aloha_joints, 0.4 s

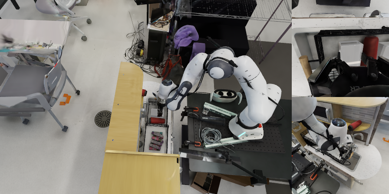R joints -31 51 15 -117 -5 167 -18, 555 -106 68, 8 18 -98, -4 98 18, 63. Camera 572 594 1469, 6 -51 -86, -99 -12 0
[-0.541, 0.883, 0.262, -2.040, -0.093, 2.922, -0.310, 0.72]

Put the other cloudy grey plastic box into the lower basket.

[-0.542, 0.883, 0.263, -2.039, -0.095, 2.921, -0.299, 0.26]
